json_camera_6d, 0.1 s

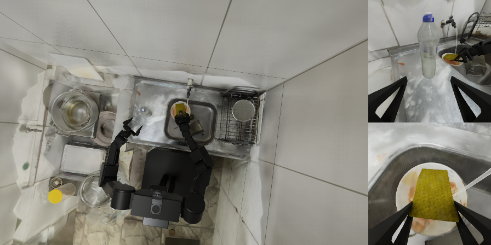R -23 -66 1584, -15 -61 78, 97 -23 0, 71. L -356 1 1445, 61 -73 31, 78 63 -4, 91. Camera 1566, 0 -6 -100
{"right": {"position": [-0.023, -0.066, 1.584], "rotation": [-0.179, -0.756, -0.630, 0.973, -0.233, 0.004], "gripper": 0.071}, "left": {"position": [-0.356, 0.001, 1.445], "rotation": [0.164, -0.261, -0.951, 0.777, 0.628, -0.038], "gripper": 0.091}}

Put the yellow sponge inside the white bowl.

{"right": {"position": [-0.022, -0.060, 1.591], "rotation": [-0.178, -0.766, -0.617, 0.973, -0.232, 0.007], "gripper": 0.092}, "left": {"position": [-0.356, 0.001, 1.445], "rotation": [0.164, -0.262, -0.951, 0.778, 0.628, -0.039], "gripper": 0.092}}
